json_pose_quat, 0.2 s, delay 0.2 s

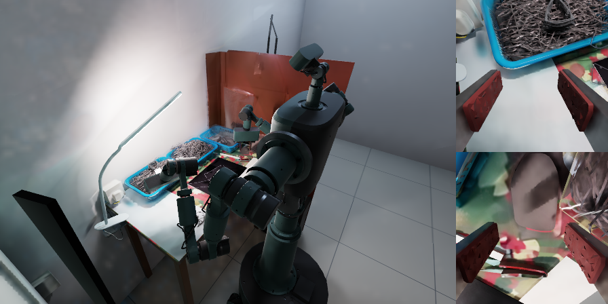R 431 -324 46, 6 -7 -100, -76 -65 -1, 55. L 500 283 147, 61 -19 -77, -29 -96 0, 46. Camera -176 701 826, 48 -67 -56, -81 -59 0
{"right": {"position": [0.431, -0.324, 0.046], "rotation": [0.017, 0.908, -0.416, 0.043], "gripper": 0.055}, "left": {"position": [0.500, 0.283, 0.147], "rotation": [0.052, 0.929, -0.140, 0.339], "gripper": 0.046}}

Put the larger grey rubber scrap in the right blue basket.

{"right": {"position": [0.432, -0.325, 0.040], "rotation": [0.015, 0.908, -0.417, 0.037], "gripper": 0.056}, "left": {"gripper": 0.045}}
